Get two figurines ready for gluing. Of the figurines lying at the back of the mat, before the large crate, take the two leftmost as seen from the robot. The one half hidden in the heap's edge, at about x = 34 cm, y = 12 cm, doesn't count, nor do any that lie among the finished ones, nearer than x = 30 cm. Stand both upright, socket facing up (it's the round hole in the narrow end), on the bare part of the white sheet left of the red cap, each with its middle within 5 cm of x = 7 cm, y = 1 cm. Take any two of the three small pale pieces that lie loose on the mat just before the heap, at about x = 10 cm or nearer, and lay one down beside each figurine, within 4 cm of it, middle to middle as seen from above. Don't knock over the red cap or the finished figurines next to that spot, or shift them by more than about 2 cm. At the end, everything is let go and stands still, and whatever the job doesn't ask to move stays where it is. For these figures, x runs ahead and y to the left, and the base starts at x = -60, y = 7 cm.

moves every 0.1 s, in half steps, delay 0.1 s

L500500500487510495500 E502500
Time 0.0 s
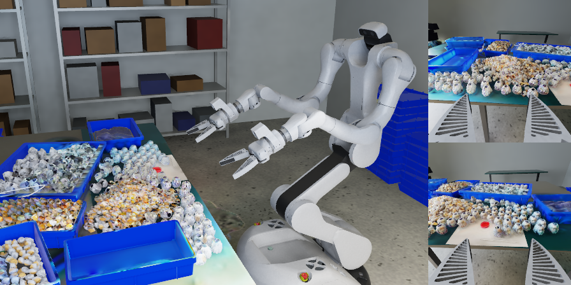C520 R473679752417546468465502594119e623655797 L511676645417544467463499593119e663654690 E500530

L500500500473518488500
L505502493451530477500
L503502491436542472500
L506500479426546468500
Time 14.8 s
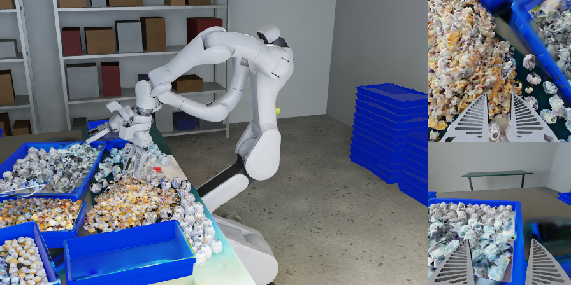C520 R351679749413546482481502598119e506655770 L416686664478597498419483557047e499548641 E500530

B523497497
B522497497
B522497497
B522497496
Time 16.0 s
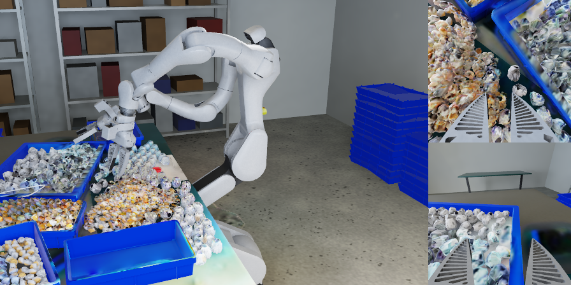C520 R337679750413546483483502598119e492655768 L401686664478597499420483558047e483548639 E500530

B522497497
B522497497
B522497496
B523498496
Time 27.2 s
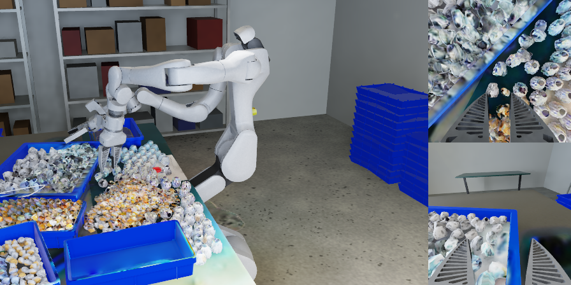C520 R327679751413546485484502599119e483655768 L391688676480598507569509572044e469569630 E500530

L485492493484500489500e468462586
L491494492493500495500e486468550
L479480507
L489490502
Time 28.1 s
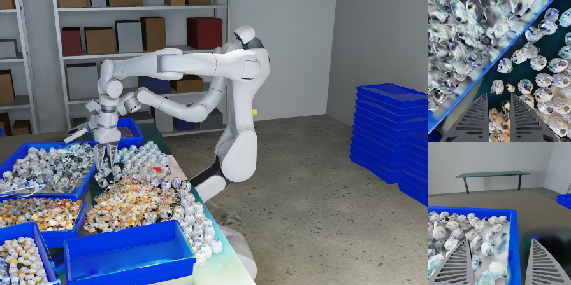C520 R327679751413546485484502599119e483655768 L389687675487599498570511571044e462563646 E500530

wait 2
L498506502492512497500
L496512501487522494500
L488512510483534491500
L486516510482540489500
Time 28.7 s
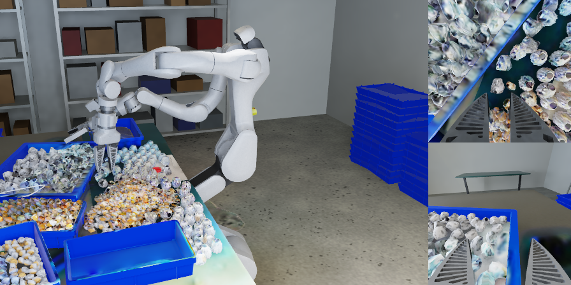C520 R327679751413546485484502599119e483655768 L389690673492599491579512560044e460563655 E500530

L485518516480546487500
L483522515478550486500e487524613
L488534514485532491500
L488542510494514499500
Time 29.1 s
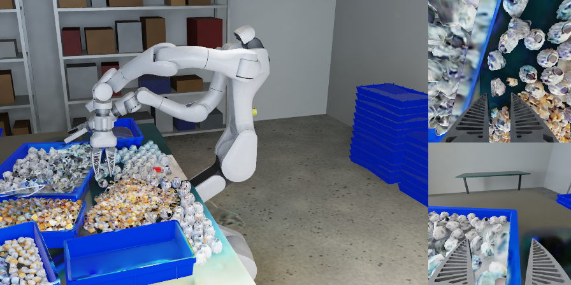C520 R327679751413546485484502599119e483655768 L386695675496598480594511533044e457567671 E500530

L499552494
L502548490
L501534494
L501522494
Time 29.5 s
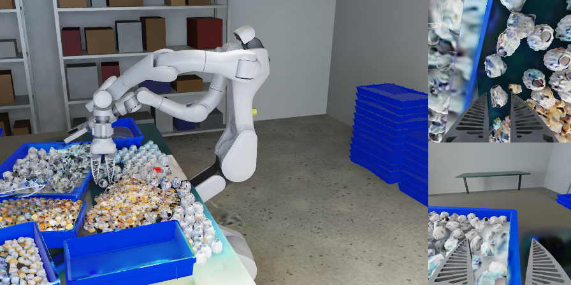C520 R327679751413546485484502599119e483655768 L386703674496598479594510532044e456572675 E500530

L499512496500502500495
L498506498500502500495
L500504498500500500494
L501504496498500500494
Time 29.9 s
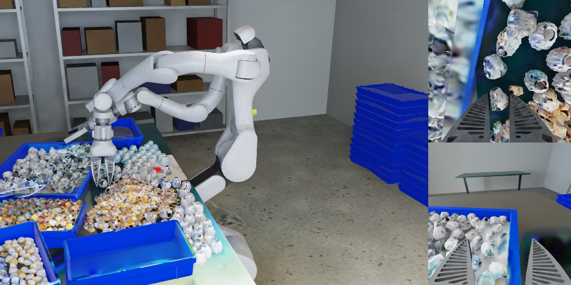C520 R327679751413546485484502599119e483655768 L386704674496598479594510531039e456573675 E500530

L501502496498500500494
L503502496498500500494
L503502496500500500495
L502502498500500500495
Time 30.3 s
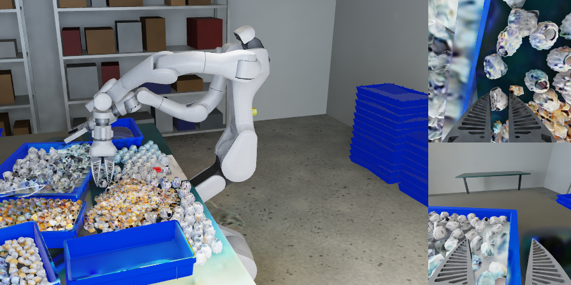C520 R327679751413546485484502599119e483655768 L386704674496598479594510531035e456573675 E500530

L502490500498500500507
L502476502
L501452506
L501434508e507458485
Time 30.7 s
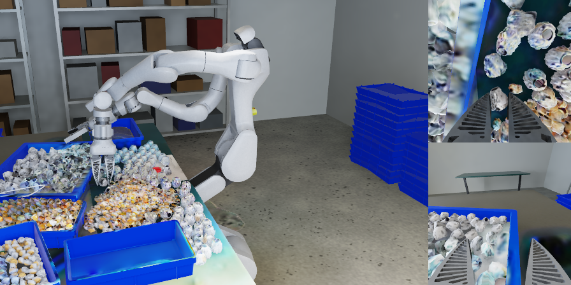C520 R327679751413546485484502599119e483655768 L386702674496598478594510531035e456571675 E500530

L499440508e507462485
L500454502
L499474504
L499488504
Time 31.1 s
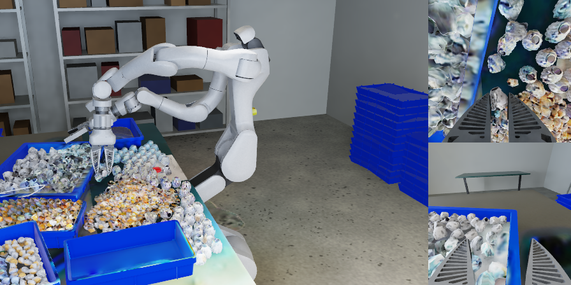C520 R327679751413546485484502599119e483655768 L386692674496598478594511531035e457565673 E500530

L501496504
L499496504
L499496504
L499496504
L499496504
hold
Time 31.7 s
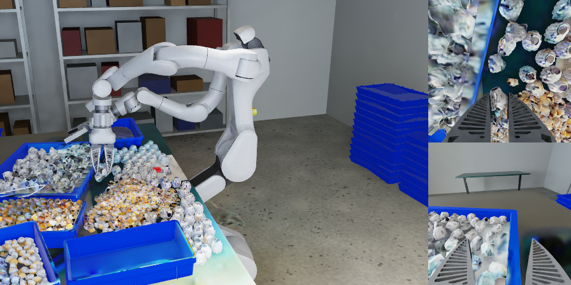C520 R327679751413546485484502599119e483655768 L386691675496598478594511531035e457564671 E500530

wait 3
L499496504510498504500
L501494506519498509500
L505492507532494517500
L509488510539492523500
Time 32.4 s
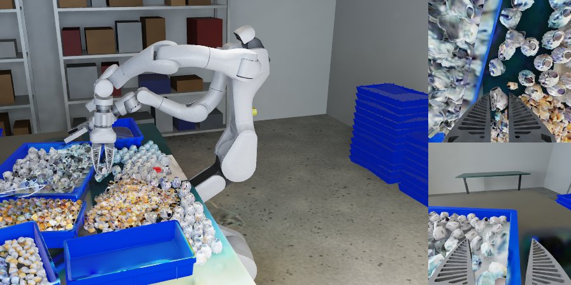C520 R327679751413546485484502599119e483655768 L386690678489599491593513534035e461561658 E500530

L521484508542492527500
L532482515546492530500
L549486520545492532500
L562490528543494533500
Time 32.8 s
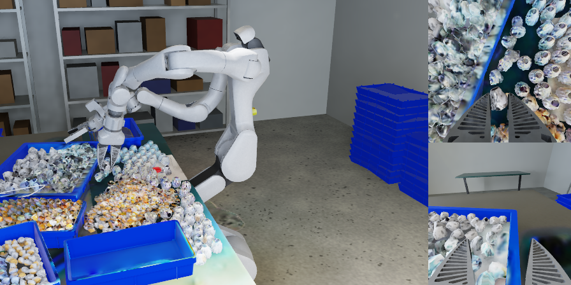C520 R327679751413546485484502599119e483655768 L390686682467592519588523543035e477562626 E500530

L580496545541494533500
L587500551539494535500e638588401
L596502568541492535500e632596426
L605510578541488533500
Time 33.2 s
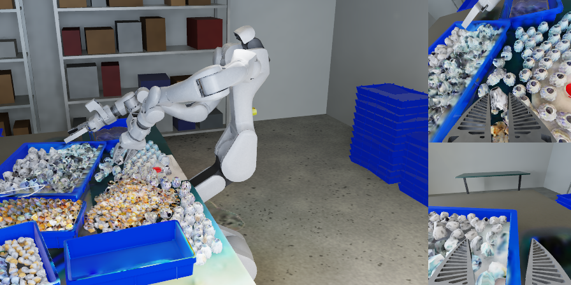C520 R327679751413546485484502599119e483655768 L404684693443571541579532553035e500576605 E500530

L610506581542486531500
L613502579544484529500
L625506553542484525500
L637508531541486521500
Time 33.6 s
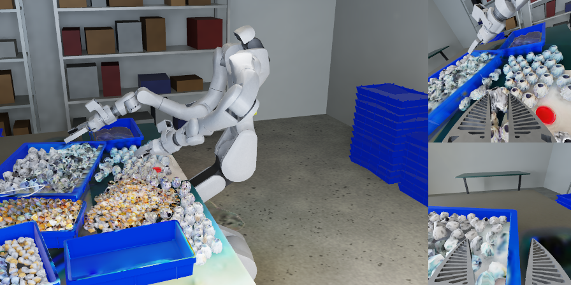C520 R327679751413546485484502599119e483655768 L422683706426545550566534567035e513592601 E500530

L636522498536490518500
L638532484530494515500
L623544480523496510500
L606550481519500507500
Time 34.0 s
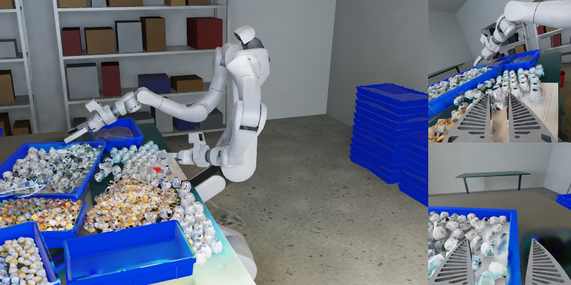C520 R327679751413546485484502599119e483655768 L449686705417518552555527579035e517610603 E500530

L568560491513502504500
L537568498508500499500
L519556505e511552522
L515544507e524536512
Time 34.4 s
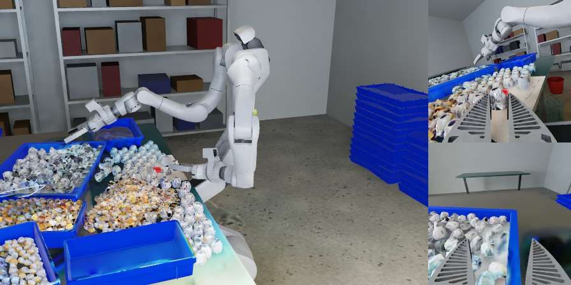C520 R327679751413546485484502599119e483655768 L455695703416510553554525580035e514622609 E500530

L528544503501500494500
L518530503
L506512501
L502504500e515502496
